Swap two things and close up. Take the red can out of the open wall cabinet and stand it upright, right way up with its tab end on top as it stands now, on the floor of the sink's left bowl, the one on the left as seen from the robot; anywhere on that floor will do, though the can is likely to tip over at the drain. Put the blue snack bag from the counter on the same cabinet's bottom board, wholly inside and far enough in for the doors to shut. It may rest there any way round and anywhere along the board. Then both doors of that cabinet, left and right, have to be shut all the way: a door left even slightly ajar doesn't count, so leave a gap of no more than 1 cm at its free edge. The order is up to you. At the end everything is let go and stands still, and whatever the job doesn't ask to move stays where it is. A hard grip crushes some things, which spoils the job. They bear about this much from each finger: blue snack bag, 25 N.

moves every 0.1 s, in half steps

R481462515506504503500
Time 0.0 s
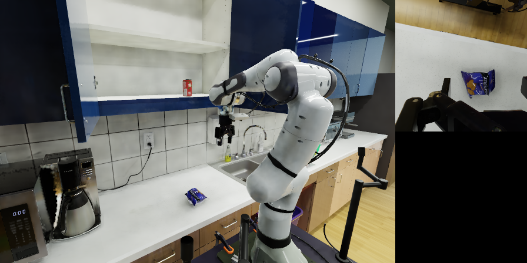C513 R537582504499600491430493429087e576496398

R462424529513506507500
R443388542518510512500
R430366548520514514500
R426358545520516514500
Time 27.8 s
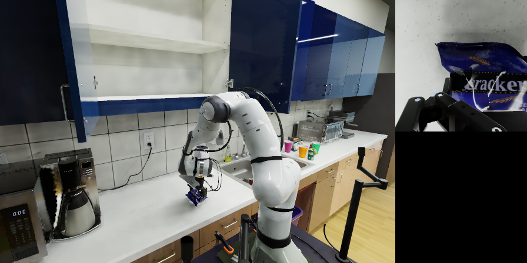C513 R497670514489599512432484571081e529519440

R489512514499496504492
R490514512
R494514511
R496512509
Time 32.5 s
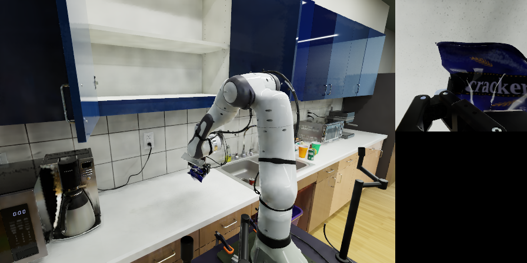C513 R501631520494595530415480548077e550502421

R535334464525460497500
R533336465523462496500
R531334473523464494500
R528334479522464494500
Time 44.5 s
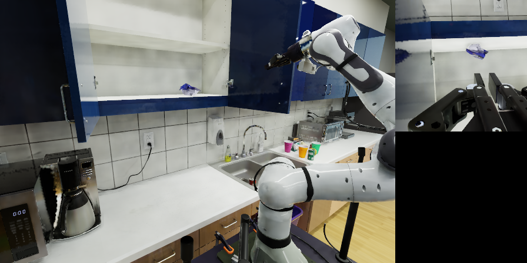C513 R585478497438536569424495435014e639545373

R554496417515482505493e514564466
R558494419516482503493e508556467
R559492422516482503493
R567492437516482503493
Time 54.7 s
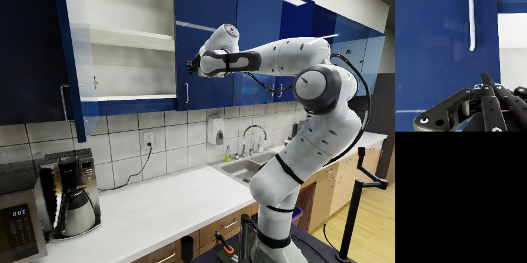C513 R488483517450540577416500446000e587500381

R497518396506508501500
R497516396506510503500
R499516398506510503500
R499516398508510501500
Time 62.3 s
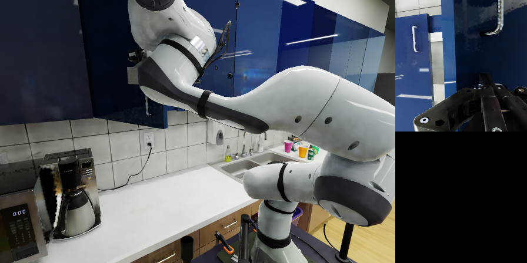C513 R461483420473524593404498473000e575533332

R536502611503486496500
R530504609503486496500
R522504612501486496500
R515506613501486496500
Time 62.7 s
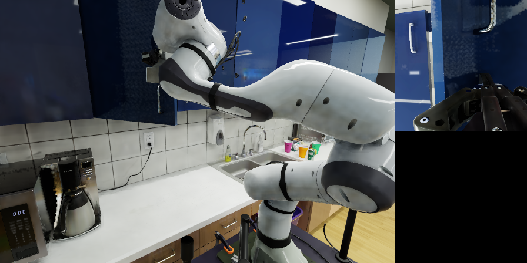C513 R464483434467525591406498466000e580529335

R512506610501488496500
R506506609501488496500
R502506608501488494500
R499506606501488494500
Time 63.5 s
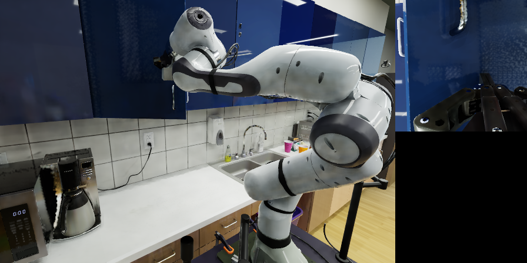C513 R464484464457531585410498456000e579515348

R471502602499488494500
R465498597499488494500
R458494596499488494500
R453490597499490496500
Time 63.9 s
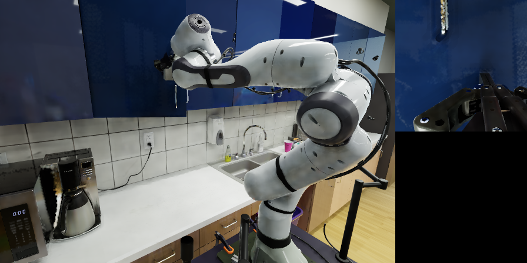C513 R459486477454535582413498451000e576508358

R449488596501490496500
R451488599501492496500
R452488603501494494500
R457486602501494494500
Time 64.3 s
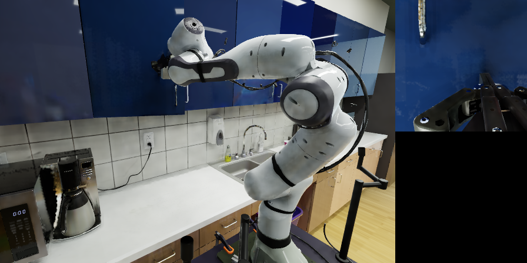C513 R453486489451538578415498448000e571502370

R467484577503496496500
R471484570503496496500
R476484561503496496500
R482484554503496494500
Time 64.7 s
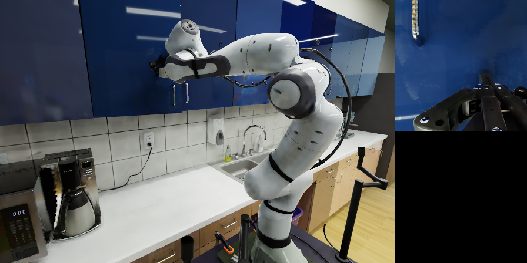C513 R449486499450541576416497446000e567499380

R485486550503498494500
R486488544503498494500
R491488535503500494500
R494490529505500495500
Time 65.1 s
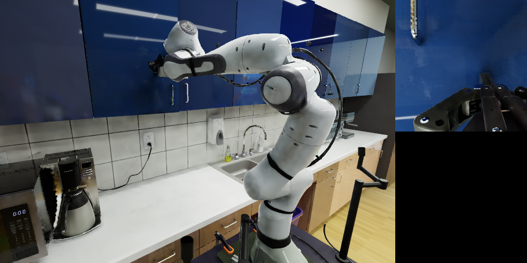C513 R446485504448541575417497444000e565497386

R496490524505502495500
R498492520505502495500
R498492520505502495500
R496494522505502497500
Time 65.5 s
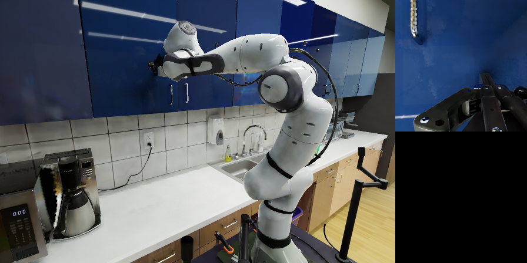C513 R445485506448541575417497444000e564497388

R496494522505502497500
R499494518505502495500
R500494512505502495500
R500500500500500500500
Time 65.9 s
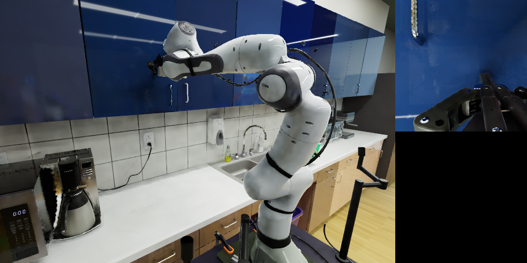C513 R444485508448542575417497444000e563497389

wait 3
R512484482
R523468464
R534458451500500500515
R543454443500500498515
R545456443501502496537
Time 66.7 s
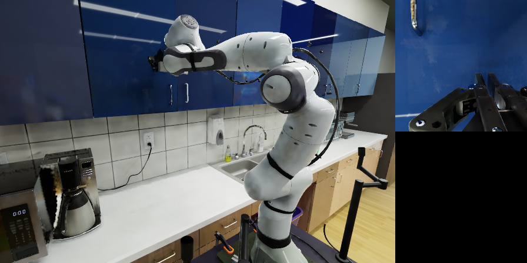C513 R446479502447541574418496444013e565497386

R545460445501502496528
R544462449501502496540
R544462449499500496540
R546462452498500498540
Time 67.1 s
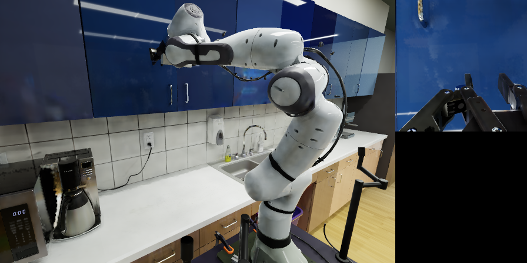C513 R451473495447541575417496444043e568498381

R546460450498500498540
R535474464500500498540
R525486476501500496531
R516498489499500496522
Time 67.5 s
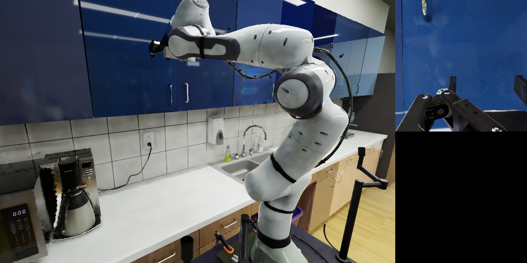C513 R454468490447540575417496444079e571499378

R513506496499500496513
R513504498
R511504498
R511502498
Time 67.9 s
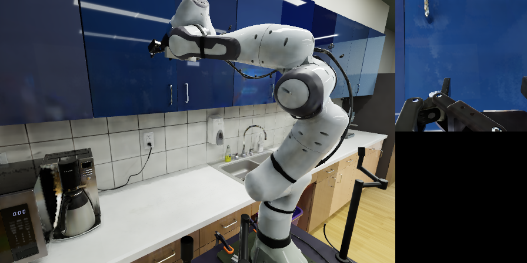C513 R455469490448541574417497444087e571499378

R509502496
R507500495
R505500497
R502502498
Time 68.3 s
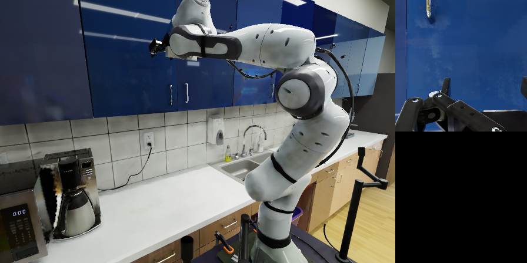C513 R456468490448542574417497444087e571499378

hold
hold
hold
hold
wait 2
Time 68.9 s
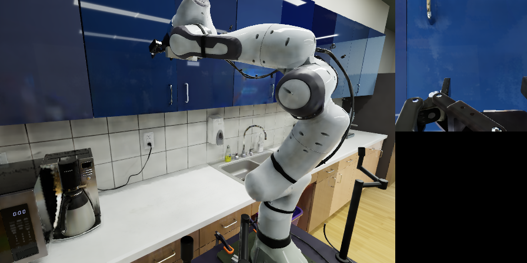C513 R456469490448542574417497444087e571499378

hold
hold
hold
hold
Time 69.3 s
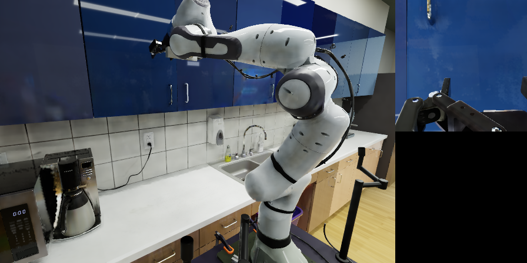C513 R456469490448542574417497444087e571499378

hold
hold
hold
hold
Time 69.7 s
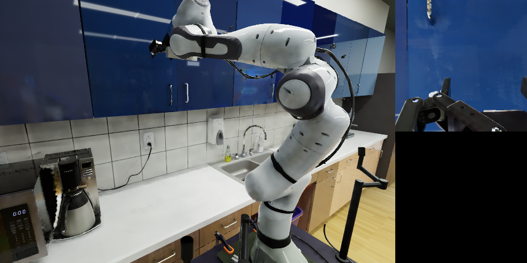C513 R456469490448542574417497444087e572499377

hold
hold
hold
hold
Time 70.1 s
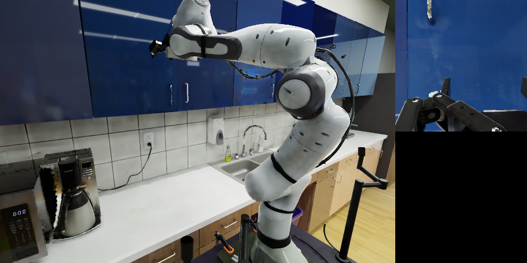C513 R456469490448542574417497444087e572499377

done
